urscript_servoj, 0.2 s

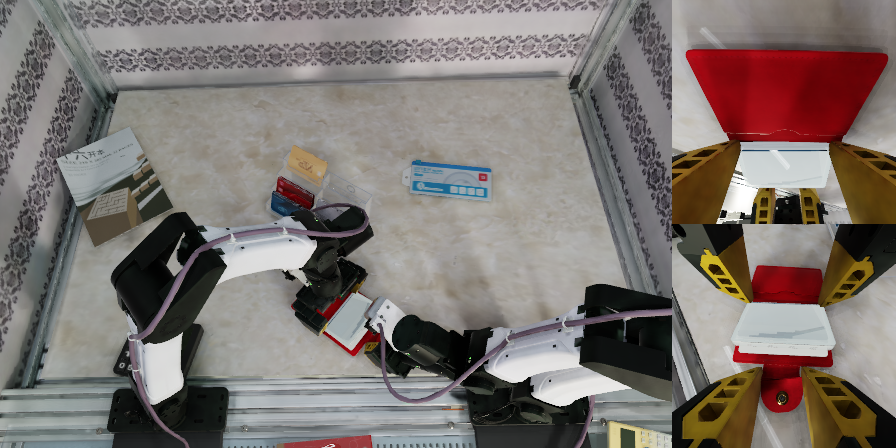R joints 72 75 8 22 12 14, 120 -60 16, 42 59 -69, 81 -59 0, 37. L joints -53 110 66 -44 13 -102, 179 14 20, -14 -17 -98, 76 -64 0, 84. Camera -159 -12 942, 49 2 -87, -1 -100 -4
servoj([1.2633, 1.3116, 0.1408, 0.3798, 0.2175, 0.2368]) # right
rq_move(153) # right
servoj([-0.9177, 1.9130, 1.1598, -0.7688, 0.2323, -1.7832]) # left
rq_move(24) # left

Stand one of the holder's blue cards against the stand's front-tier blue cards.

rq_move(175) # right
servoj([-0.8842, 1.8916, 1.1521, -0.7895, 0.2330, -1.7676]) # left
rq_move(34) # left
